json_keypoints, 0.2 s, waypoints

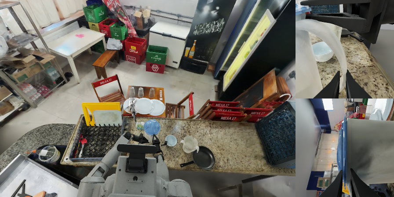R 482 -110 249, 97 23 0, 0 0 -100, 12. L 451 -59 168, -15 -98 -17, -99 15 -1, 9. Camera -52 -39 1439, 64 1 -77, 5 -100 3
{"right": {"points": [364.8, -137.5, 248.6, 481.6, -110.3, 264.9, 481.7, -110.2, 232.9]}, "left": {"points": [468.2, 58.5, 187.9, 436.2, -56.4, 167.8, 465.3, -60.8, 168.0]}}

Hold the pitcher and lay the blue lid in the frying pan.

{"right": {"points": [367.2, -137.2, 248.8, 484.0, -110.0, 259.2, 484.1, -110.0, 239.2]}, "left": {"points": [466.7, 57.3, 187.5, 439.1, -58.2, 167.5, 458.8, -61.1, 167.4]}}
